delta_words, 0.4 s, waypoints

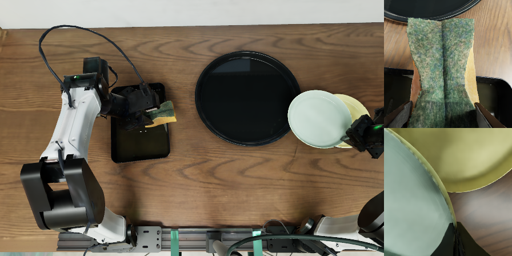R 424 758 235, -24 95 22, 66 32 -67, 3. L -142 722 298, 58 80 11, 18 0 -98, 48. Camera 866, -2 94 34, 100 2 0

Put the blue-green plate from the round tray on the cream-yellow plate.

R right 42 away 5 tipaway 1 cw 9 tipleft 1 close 3 L left 45 down 25 away 8 tipnear 1 ccw 3 tipright 1 close 43
